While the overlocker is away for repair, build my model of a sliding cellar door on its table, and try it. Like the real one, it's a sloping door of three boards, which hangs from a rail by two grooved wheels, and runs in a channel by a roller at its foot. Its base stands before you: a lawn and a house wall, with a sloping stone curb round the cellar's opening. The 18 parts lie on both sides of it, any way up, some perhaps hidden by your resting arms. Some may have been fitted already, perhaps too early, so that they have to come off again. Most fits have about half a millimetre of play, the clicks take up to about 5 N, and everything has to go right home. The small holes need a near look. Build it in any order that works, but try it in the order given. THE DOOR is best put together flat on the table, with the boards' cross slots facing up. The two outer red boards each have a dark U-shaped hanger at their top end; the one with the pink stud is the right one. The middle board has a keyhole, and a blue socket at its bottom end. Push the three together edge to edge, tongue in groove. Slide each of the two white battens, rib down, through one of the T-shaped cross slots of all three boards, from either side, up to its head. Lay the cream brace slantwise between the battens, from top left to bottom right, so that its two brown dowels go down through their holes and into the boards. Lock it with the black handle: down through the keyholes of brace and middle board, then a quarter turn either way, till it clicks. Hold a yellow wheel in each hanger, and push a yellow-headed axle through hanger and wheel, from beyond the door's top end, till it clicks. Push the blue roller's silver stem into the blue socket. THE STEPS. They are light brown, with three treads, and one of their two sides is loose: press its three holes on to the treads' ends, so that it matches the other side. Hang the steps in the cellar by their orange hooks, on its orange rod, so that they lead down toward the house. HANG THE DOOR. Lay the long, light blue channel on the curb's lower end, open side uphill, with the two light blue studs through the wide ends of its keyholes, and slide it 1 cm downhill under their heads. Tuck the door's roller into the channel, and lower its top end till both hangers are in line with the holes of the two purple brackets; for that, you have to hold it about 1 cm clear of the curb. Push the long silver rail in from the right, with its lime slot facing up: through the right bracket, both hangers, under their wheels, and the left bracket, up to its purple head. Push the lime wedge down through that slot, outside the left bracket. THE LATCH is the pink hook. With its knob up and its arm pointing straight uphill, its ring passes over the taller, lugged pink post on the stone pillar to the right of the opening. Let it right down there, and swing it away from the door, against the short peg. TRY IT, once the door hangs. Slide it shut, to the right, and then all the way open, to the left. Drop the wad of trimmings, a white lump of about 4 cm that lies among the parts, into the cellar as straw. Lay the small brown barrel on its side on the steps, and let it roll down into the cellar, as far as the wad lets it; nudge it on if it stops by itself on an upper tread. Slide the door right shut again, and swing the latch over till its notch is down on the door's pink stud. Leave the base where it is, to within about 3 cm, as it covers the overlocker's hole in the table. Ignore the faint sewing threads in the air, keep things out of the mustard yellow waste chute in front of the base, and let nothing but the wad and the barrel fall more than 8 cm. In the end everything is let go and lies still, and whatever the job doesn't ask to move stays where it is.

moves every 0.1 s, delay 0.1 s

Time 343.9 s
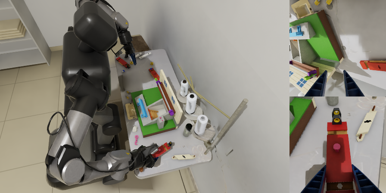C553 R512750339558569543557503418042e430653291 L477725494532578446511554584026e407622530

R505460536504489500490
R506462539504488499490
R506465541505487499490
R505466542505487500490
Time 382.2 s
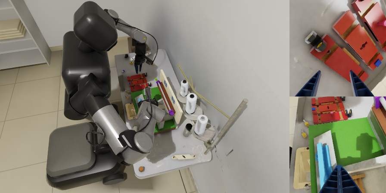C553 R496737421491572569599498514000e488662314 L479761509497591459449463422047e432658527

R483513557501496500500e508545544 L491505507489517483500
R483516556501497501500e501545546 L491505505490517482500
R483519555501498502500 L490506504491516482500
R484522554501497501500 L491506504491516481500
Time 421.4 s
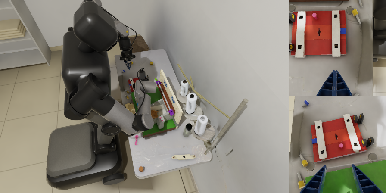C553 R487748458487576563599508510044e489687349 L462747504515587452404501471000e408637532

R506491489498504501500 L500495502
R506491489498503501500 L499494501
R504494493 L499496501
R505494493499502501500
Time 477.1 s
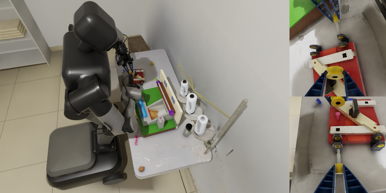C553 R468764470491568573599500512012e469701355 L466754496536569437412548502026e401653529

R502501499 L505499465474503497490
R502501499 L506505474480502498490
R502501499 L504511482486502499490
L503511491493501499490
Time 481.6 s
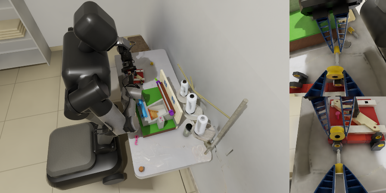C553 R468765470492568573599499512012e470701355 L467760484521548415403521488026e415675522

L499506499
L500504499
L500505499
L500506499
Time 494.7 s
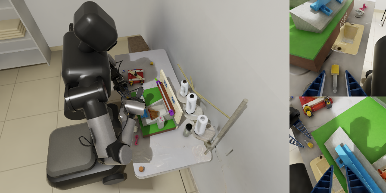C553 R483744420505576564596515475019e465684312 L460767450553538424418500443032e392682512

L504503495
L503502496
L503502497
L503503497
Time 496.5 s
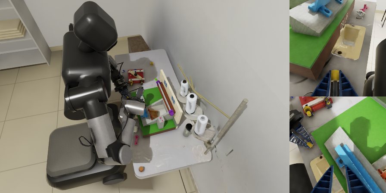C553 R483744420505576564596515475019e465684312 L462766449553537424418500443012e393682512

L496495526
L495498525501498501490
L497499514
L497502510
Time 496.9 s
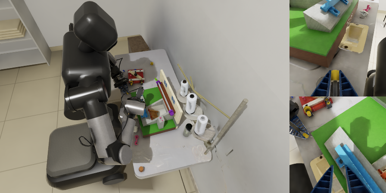C553 R483744420505576564596515475019e465684312 L461765457555538425419500441012e392679514

L498504512500499500490
L499504512
L500503509
L500502508500499500490
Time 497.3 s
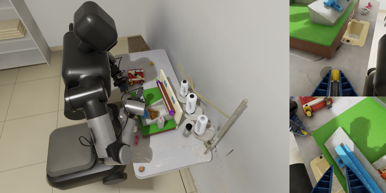C553 R483744420505576564596515475019e465684312 L459767461555538426420499440012e391680514

L501502506e496503496
L500502505e496503496
L499501504
L499503502
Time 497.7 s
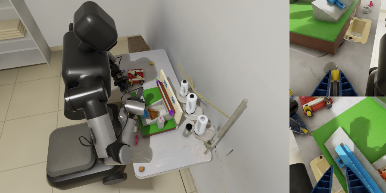C553 R483744420505576564596515475019e465684312 L460767463556538426420500440012e391681513

L499505501
L500504500
hold
hold
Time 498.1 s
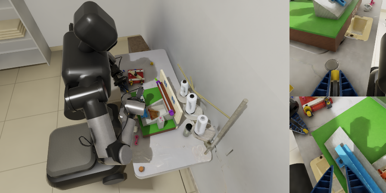C553 R483744420505576564596515475019e465684312 L460769464556538427421499439012e392682512

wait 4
L500500500500499500514
L500500500500499500508
L500500500500499500505
hold
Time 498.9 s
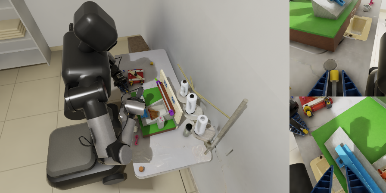C553 R483744420505576564596515475019e465684312 L459769463556538427421500439020e391682512

hold
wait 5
R498498505499498499510 L496497506
R495496511499495499510 L491494511
R490491524499489498505 L490487520501499501500
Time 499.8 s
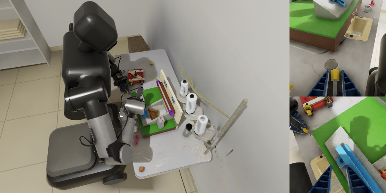C553 R482744422503577564597514478028e468686316 L458768465557538427421500439020e390679513

R486490532498484497500 L491481526502497501500
R482490542499479496500 L507480527504493503523
R480493547499476496500 L521482524506489505523
R481503546500475496500e524510553 L538484521506485505512
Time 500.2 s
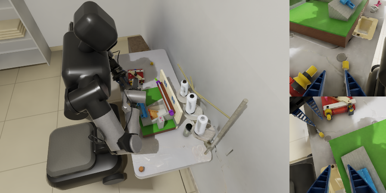C553 R473740437488579561599510507028e477689330 L461760476563544436428500430041e386671517

R483512543501475496500e516508551 L545489520506482505500
R484526536501476497500 L548491523506480504500e496499499
R487534532501476497500 L546494526506479504500e498505497
R490537524501480498500 L544494530505477502500
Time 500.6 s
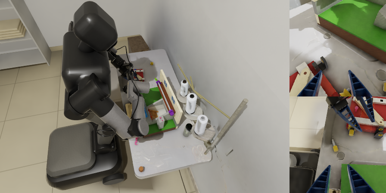C553 R466750453470578555590504544028e483692349 L480758487574555462453502412042e386669518

R492534520502483498500 L543493532504476501500
R494526513501488499500 L540494535502475500500
R497517509500493500500 L538494537502475499500
R499508504500497500500 L531495540501473499500
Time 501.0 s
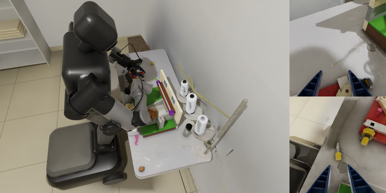C553 R463760459461577550580501560028e484692359 L496756503581558495488507401042e387676514

R500503501 L527494540500473498500
L520498541499472497500
L515499542500472496500
L507504541499472496500e511531468
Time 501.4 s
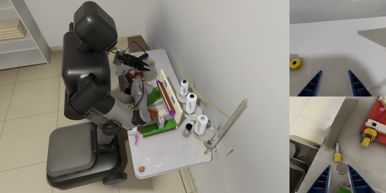C553 R463761459461577550580501560028e484692360 L504755520578555528530507405042e390688503

L503507540498472495500e515530466
L498514535499475495500
L496518530499478495500
L495517520499484497500
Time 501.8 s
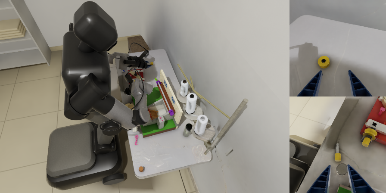C553 R463761459461577550580501561028e484692361 L503761535566551555563502422042e395699490

L497512512499490498500
L499506506499496499500
L501501502
L502499501
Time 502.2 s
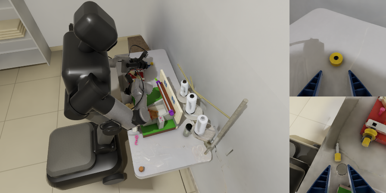C553 R463761459461577550580501561028e484692361 L502764538562550560569500428042e399703484

L502499501
hold
hold
hold
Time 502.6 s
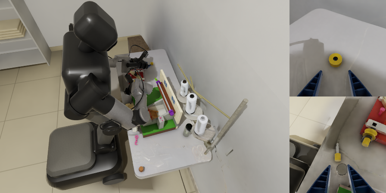C553 R463761459461577550580501561028e484692361 L503764539562550560569500428042e399703484

hold
R498503502 L503502503
R496506503 L505504505
R496507503 L506503506
R496507502 L505503505
R497506502 L504502505
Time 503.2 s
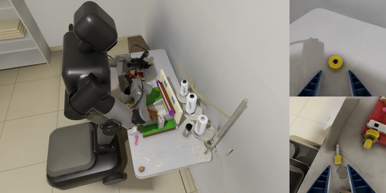C553 R462763461461577550580501561028e483693362 L505765541563550560569500428042e402703485

R497506501 L504503504
R498505502 L504502504
R498505502 L504502503
R498504502 L504502503
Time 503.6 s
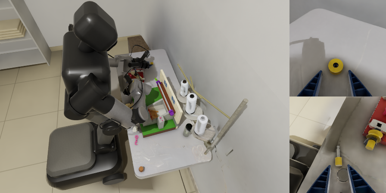C553 R461765462461577550579501561028e482693364 L506767542562550560569500428042e404704485

R498504501 L503502503
R498504501e504497501 L502502502
R498504501e504497501 L502502502e504498506
R500504500 L503502502e504498507
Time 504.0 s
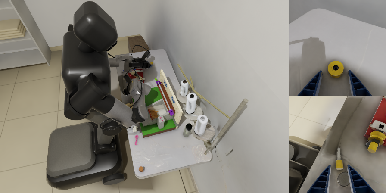C553 R460766462461577550579501561028e482693365 L507767543563550560570499428042e405704486

R500503501 L503502502
R499502502 L502502501
R499502502 L502501501
R498503501 L502502501
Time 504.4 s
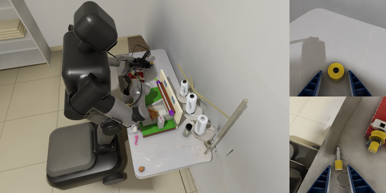C553 R459767463461577550580501561028e482693366 L508768544562550560569500428042e407703488

R498503501 L503502502
R498503501 L503502502
R499503501e504497502 L503501502
R499503501e505496501 L501501501
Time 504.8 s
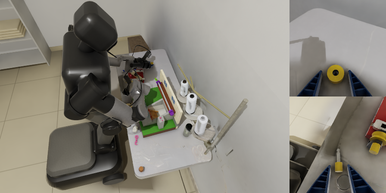C553 R458768464460577550580502561028e482693366 L509769545562550560569500428042e408703488

R501502499500500499471 L501500500501499500460
R501501499500501500471 L500500500501499500460
R501500499500501500486 L500501499500500500473e500499503
R500500499500500500489 L499501500500500500476e499498504
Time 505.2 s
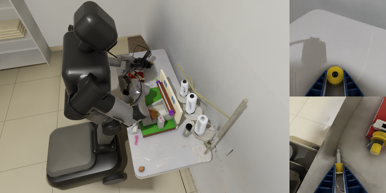C553 R459769464461577550580501560012e483692367 L509769545562549561570500428025e409703488

R500500499500500500489 L500501499500500501476
R500500500500500500489 L500501499500500500476
hold
hold
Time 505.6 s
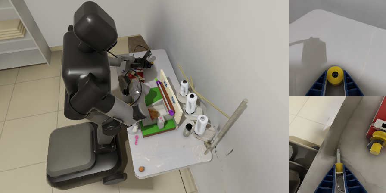C553 R459769464461577550580501560012e483692367 L509769545562549561570501428025e409703488

hold
hold
R500494500 L499495499
R500489500 L499490500
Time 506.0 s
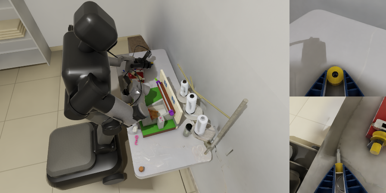C553 R458768464461577550580501560012e483692366 L509768545562550560570500428025e407703489

R506480502500503499490 L499479498498500499490
R512474503501506499490 L499473495495500499490
R527477508503512499490 L496476486488501497490
R540485510504519500490 L492481477482501495490
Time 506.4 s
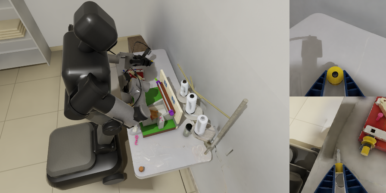C553 R464760465467577555586500552012e485691363 L508760541564554555569491429026e402699495

R550494511506524501490 L487488470477501496490
R553500512508527502490 L486493466472501496490
R544510508506522502490 L486494465471499497490
R532516505505516502490 L486493466472498499490
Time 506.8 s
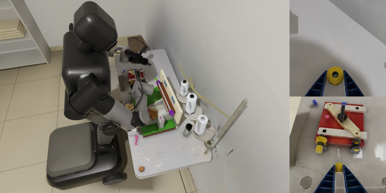C553 R484759470487570570598498520012e482693359 L503757526567568530568459439026e393690503

R517515504503509501490 L487493465471498500490
R506513501501504501490 L486494466471498501490
R501506501 L486494467472497504490
R500503500 L486494465472497506490e504469526
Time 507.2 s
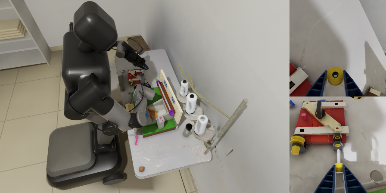C553 R489764471493568573599499511012e479695359 L496756510564577499572439466026e390680512

L487494464472497506490e508470524
L487495465473496508490
L487497467475496510490
L489497468476497511490
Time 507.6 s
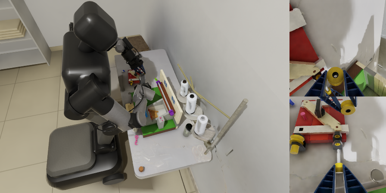C553 R489764471493568573599499511012e479696359 L490754492554577467582442500026e392672519

L492504476481498509490
L496510483487499506490
L498512489493499503490
L501510496497499501490
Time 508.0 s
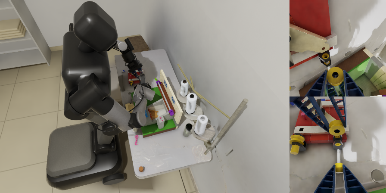C553 R489764471493568573599499511012e480695359 L487757486549575455586450510025e394674519

Re505497500 L502505499
Re505497500 L502500500
L502498500
L502499500
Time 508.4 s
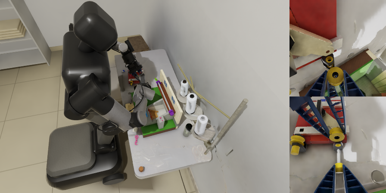C553 R489764471493568573599499511012e480695359 L487759485549575455586451511025e395676518

L502499500
L502499500
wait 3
L500500501500501507490
L500500502499501515490
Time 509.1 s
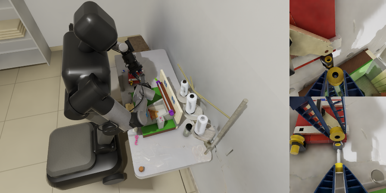C553 R489764471493568573599499511012e480695359 L487759485545576454589455512025e398675519

L502499504500502517490
L502500503500502517490
L502499503499502517490
L502499504499502517490
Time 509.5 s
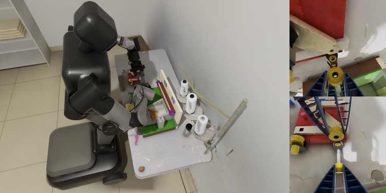C553 R489764471493568573599499511012e480695359 L486759486522584451597480510025e409674522

L503499502500501510490
L503499500
hold
hold
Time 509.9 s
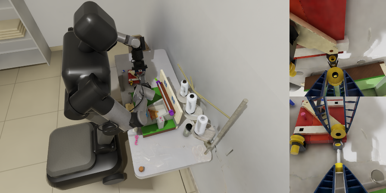C553 R489764471493568573599499511012e480695359 L487758487515586451599488509025e416674523

hold
L499501500500499501490
L499501499
L499502499
hold
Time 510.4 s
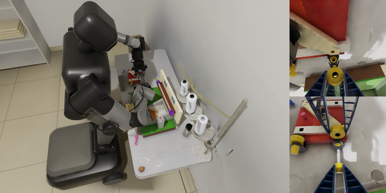C553 R489764471493568573599499511012e480695359 L487759486514586451599489510025e416674523

L500504500
L500506500
L500506500
L501503500
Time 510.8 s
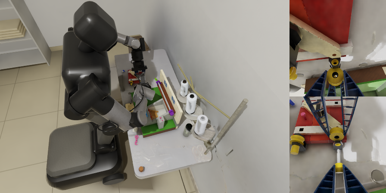C553 R489764471493568573599499511012e480695359 L487761486514586451599490510025e416675522

L501504500
L501505500
L501506500
L501503500
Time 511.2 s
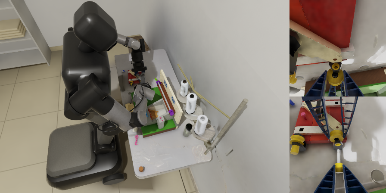C553 R489764471493568573599499511012e480695359 L487763486514586451599490510025e417676522

L501503500
L501505500
L501506500
L501504500
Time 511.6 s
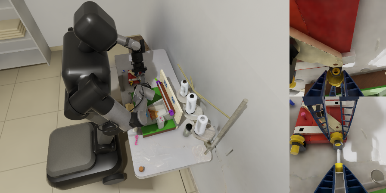C553 R489764471493568573599499511012e480695359 L487764486514586451599490510025e417677521

hold
hold
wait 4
R499500501500500500505
R499500502501500501500
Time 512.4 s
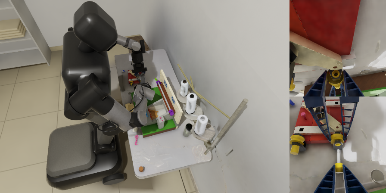C553 R489764471493568573599499511012e481695359 L487765486514586451599489510025e417677521

R499500504
R500501505
R499500507
R499500508
